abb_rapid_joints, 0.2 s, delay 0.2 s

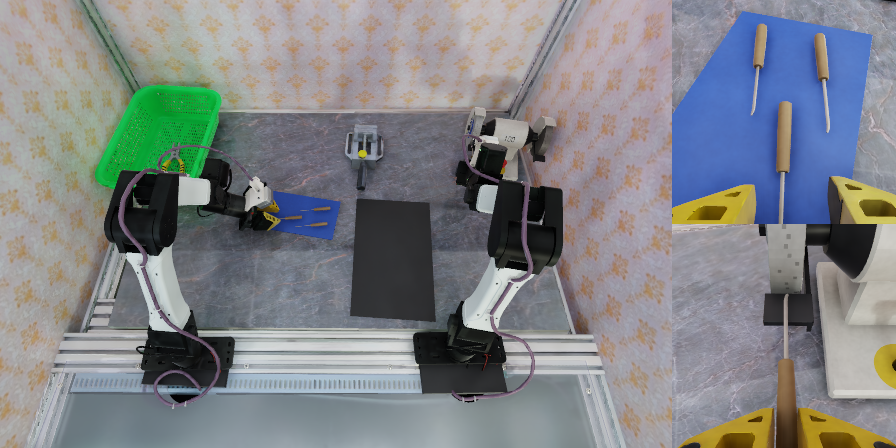R joints -12 103 49 21 0 0, 462 -404 85, 81 -18 -56, -21 -98 1, 8. L joints -3 115 59 -18 57 70, 349 127 36, 6 -84 -54, -100 -8 1, 30. Camera -187 -30 928, 49 0 -87, -2 -100 -1
T_ROB_R: MoveAbsJ [-11.7,103.3,48.9,20.8,0.2,-0.3], vmax, fine, tool0;
T_ROB_R: g_MoveTo 7.8;
T_ROB_L: MoveAbsJ [-2.8,115.1,59.3,-17.7,56.5,70.5], vmax, fine, tool0;
T_ROB_L: g_MoveTo 30.0;

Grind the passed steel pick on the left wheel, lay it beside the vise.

T_ROB_R: MoveAbsJ [3.9,99.8,43.1,23.3,7.2,4.3], vmax, fine, tool0;
T_ROB_R: g_MoveTo 0.0;
T_ROB_L: g_MoveTo 30.2;
